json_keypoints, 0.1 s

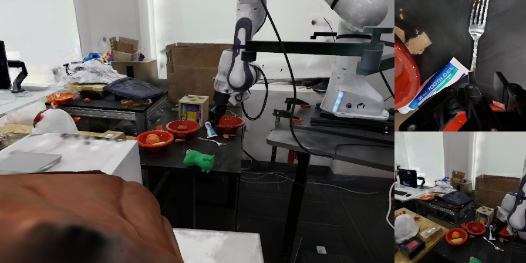R 494 52 103, 19 -2 -98, 10 99 0, 28. Camera 5 1104 558, 45 -80 -39, -87 -49 0
{"arm": {"points": [470.8, 54.4, 220.6, 491.6, 28.1, 102.9, 496.6, 76.0, 102.9]}}

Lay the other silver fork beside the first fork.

{"arm": {"points": [469.1, 57.3, 210.4, 486.9, 30.4, 92.3, 493.1, 78.1, 92.2]}}
